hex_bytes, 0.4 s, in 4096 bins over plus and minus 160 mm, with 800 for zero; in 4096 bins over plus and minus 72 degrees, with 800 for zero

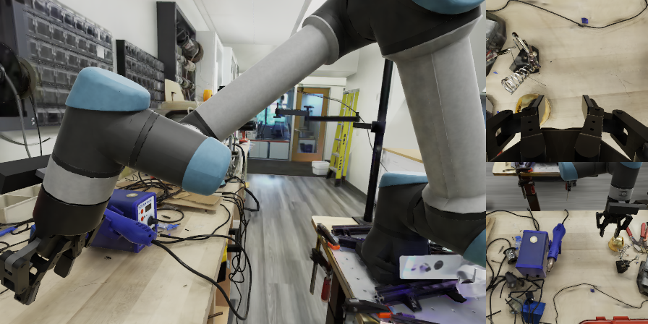R -269 241 304, -42 90 7, 14 -1 99, 47. Camera 362, 1 19 98, 100 -4 0

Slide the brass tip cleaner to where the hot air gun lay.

6865D986F807800803736
